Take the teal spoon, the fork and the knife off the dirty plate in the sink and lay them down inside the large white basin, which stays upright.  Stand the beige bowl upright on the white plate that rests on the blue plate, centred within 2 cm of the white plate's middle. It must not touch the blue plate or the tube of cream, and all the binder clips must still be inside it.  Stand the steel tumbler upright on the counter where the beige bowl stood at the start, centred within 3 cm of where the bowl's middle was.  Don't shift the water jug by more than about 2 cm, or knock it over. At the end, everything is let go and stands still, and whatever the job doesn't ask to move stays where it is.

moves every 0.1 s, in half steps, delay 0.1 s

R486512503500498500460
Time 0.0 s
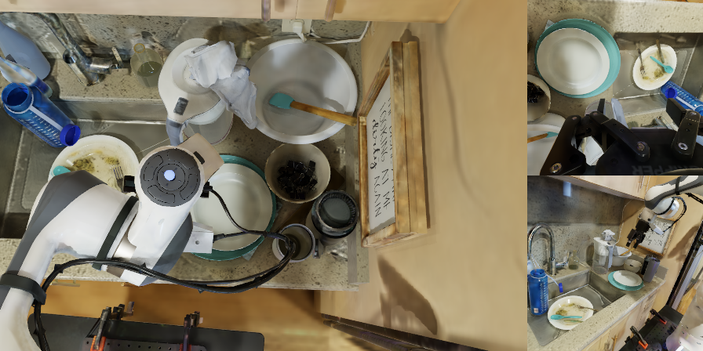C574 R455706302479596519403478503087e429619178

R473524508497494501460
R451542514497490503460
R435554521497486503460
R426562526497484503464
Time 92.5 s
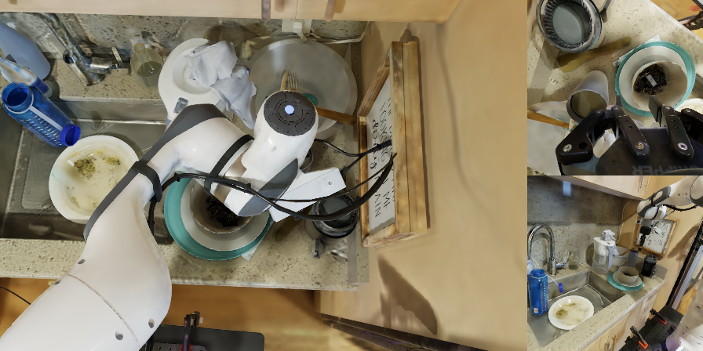C574 R505719309496600501411497455044e436624216

R484484461494502498500
R485482463495504496500
R487482464495504496500
R489484469495504496500
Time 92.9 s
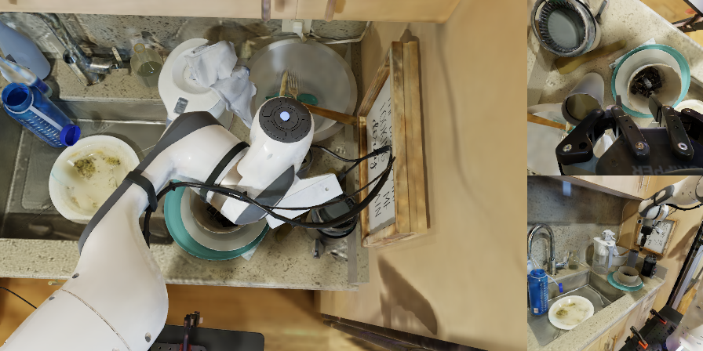C574 R504718307496600501411497455044e436623213

R491488475
R494490478
R495492481
R496492483
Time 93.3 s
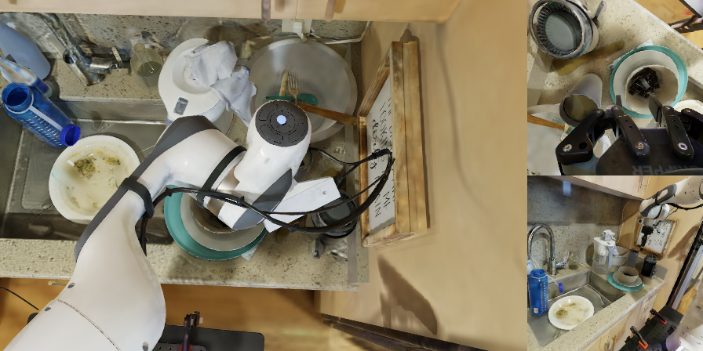C574 R503717305496600501411497455044e435622211

R498492484
R497492486
R498492488
R497496492
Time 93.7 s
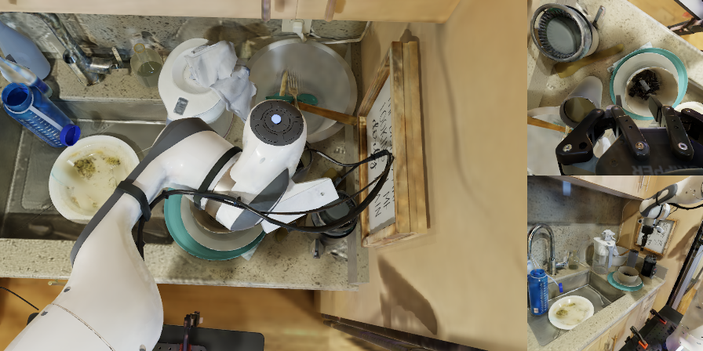C574 R503716304498600499410498456044e435622210

R498498495
hold
hold
hold
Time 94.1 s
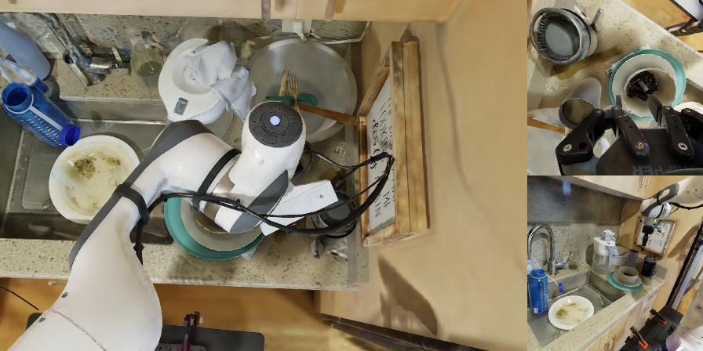C574 R503716303498600499410498456044e435621209

hold
hold
hold
hold
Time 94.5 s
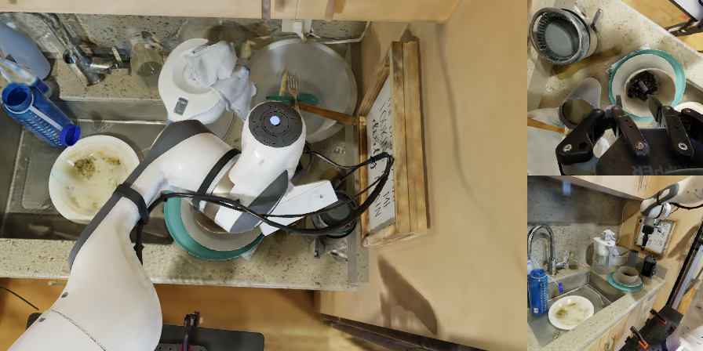C574 R502716303498600499410498456044e435621209

hold
hold
hold
hold
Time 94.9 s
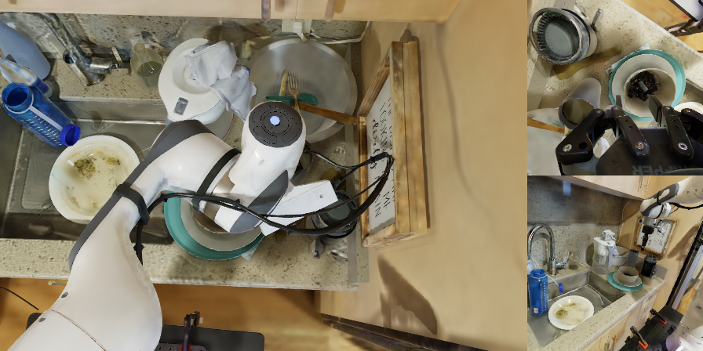C574 R502716303498600499410498456044e435621209

hold
hold
hold
hold
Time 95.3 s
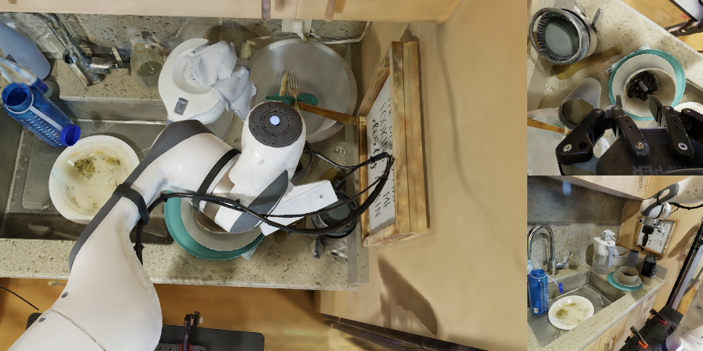C574 R502716303498600499410498456044e435621209

done
